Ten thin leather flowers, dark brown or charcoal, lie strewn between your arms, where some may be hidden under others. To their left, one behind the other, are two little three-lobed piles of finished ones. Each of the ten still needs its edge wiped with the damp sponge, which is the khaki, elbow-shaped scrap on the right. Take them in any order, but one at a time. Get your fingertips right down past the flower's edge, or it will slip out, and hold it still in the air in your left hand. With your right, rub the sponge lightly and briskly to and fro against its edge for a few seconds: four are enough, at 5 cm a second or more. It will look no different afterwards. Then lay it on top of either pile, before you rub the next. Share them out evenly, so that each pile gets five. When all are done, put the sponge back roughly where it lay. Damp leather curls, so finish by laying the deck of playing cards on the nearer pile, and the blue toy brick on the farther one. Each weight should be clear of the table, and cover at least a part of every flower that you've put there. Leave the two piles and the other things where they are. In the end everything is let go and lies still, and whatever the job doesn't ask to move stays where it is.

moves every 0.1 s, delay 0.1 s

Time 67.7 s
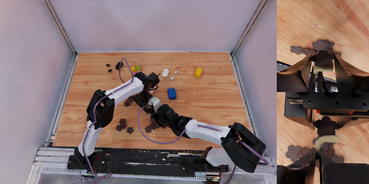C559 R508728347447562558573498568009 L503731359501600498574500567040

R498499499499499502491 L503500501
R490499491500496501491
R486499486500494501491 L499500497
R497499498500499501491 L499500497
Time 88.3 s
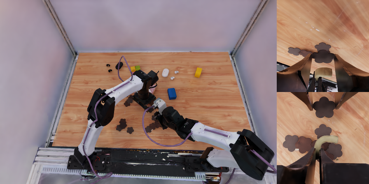C559 R513728344449563559575499566009 L503731362501600498572501570040

R486498507503499502492 L496490503
R487498507503499502492 L497491504
R487498508 L498494503
R487498507 L499497501
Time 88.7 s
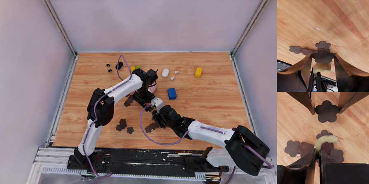C559 R511728346449563559575499566009 L502729363502600497572501570040

R489498505
R491498503
R494498502
R495499502
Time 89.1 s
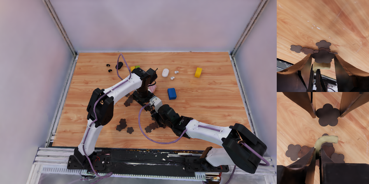C559 R509728347448562559575499567009 L501728362502600497572501569040

R495499502
R495499502
R496499501
R498499501
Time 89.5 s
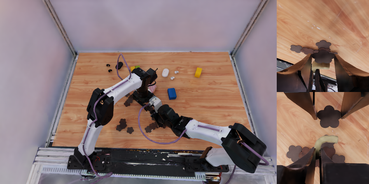C559 R508728347447561559574499567009 L501728362502600497572501569040

hold
hold
hold
hold
